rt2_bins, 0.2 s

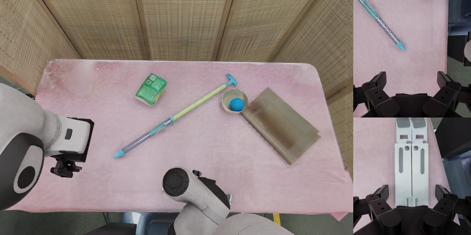R 248 -95 33, -5 -24 -97, -98 21 0, 78. L 330 254 295, -1 0 -100, -100 0 1, 85. Camera 240 -21 856, 35 2 -94, 7 -100 0

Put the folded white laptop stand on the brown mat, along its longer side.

0 128 128 121 128 130 128 63 128 128 128 128 128 128 0
